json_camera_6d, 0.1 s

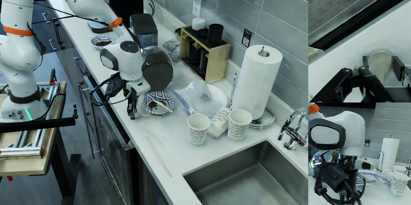R -91 51 1331, 0 75 66, 11 -65 75, 43. Camera 921, 0 -76 -65
{"arm": {"position": [-0.091, 0.051, 1.331], "rotation": [-0.994, -0.071, 0.082, 0.109, -0.654, 0.749], "gripper": 0.043}}

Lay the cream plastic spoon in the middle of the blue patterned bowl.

{"arm": {"position": [-0.091, 0.051, 1.331], "rotation": [-0.970, -0.163, 0.179, 0.242, -0.632, 0.736], "gripper": 0.002}}
